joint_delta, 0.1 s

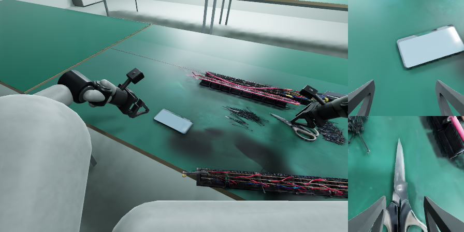R joints -32 67 -37 -74 36 13 -47, 542 -426 34, 43 38 -81, 66 -75 0, 46. L joints -22 66 -23 -119 42 39 -29, 543 189 110, 44 -53 -72, -77 -63 -1, 75. Torso joints 571. Base. Camera 63 58 535, 70 1 -71, 0 -100 -1

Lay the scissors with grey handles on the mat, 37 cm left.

R500500500500499500499499 L506505511508512490505501
